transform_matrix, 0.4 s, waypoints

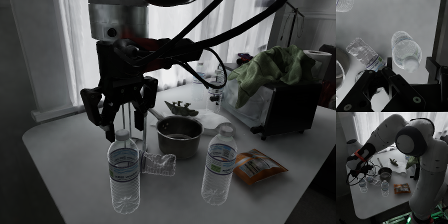R 437 327 200, 0 0 -100, -6 100 0, 60. Camera 120 491 412, 69 -58 -43, -63 -77 4
matrix: -0.998 -0.065 0.004 0.437 -0.065 0.998 -0.003 0.327 -0.004 -0.003 -1.000 0.200; gripper: 0.060

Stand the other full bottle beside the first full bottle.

matrix: -0.998 -0.059 0.002 0.441 -0.059 0.998 -0.005 0.331 -0.002 -0.005 -1.000 0.186
